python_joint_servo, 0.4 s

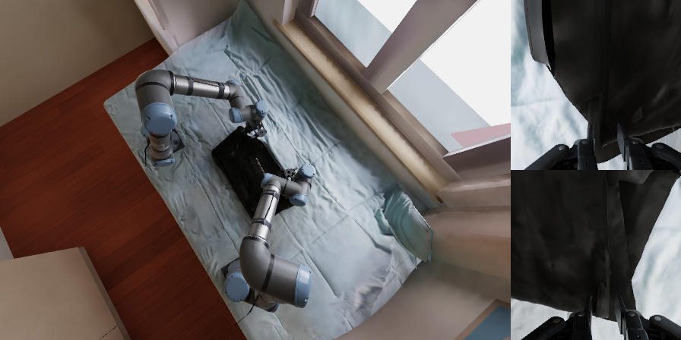R joints -51 -116 -100 -72 92 -54, 478 -233 105, -25 -17 -95, 97 3 -26, 29. L joints -102 -113 -104 -69 93 76, 462 237 109, -26 11 -96, -97 -3 26, 30. Camera 247 -220 1318, 11 18 -98, 86 -52 0
right.servo_j([-0.887, -2.020, -1.753, -1.251, 1.597, -0.948])
right.gripper.move(0.029)
left.servo_j([-1.783, -1.971, -1.819, -1.205, 1.630, 1.328])
left.gripper.move(0.030)

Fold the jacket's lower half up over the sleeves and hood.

right.servo_j([-0.890, -1.972, -1.552, -1.499, 1.596, -0.951])
right.gripper.move(0.050)
left.servo_j([-1.794, -1.920, -1.618, -1.458, 1.627, 1.318])
left.gripper.move(0.050)
